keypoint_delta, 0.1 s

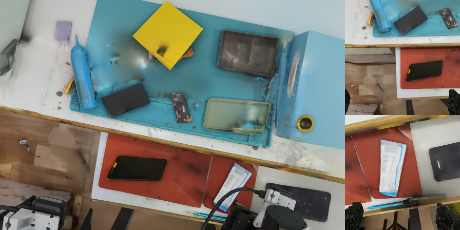R 128 689 -285, 2 99 12, 92 3 -39, 72. L -207 528 -219, 9 88 46, 97 2 -23, 94. Camera 831, -5 99 -12, 100 5 0

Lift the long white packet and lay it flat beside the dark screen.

R489557526509503484485499471
